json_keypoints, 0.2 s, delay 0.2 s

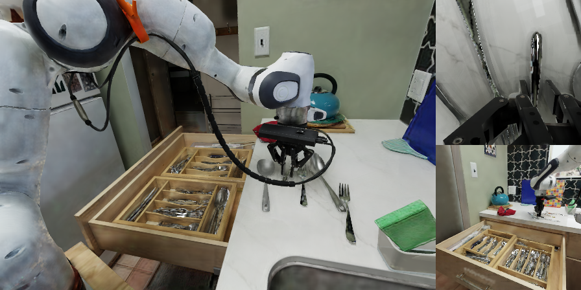R 583 -279 18, -3 0 -100, -1 100 1, 25. Camera 6 -451 398, 72 55 -43, 57 -82 -8
{"arm": {"points": [586.3, -279.4, 137.9, 583.5, -301.5, 17.8, 582.9, -256.2, 18.1]}}

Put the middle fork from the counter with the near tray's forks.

{"arm": {"points": [587.6, -278.2, 132.5, 587.8, -288.2, 12.4, 587.3, -268.2, 12.5]}}
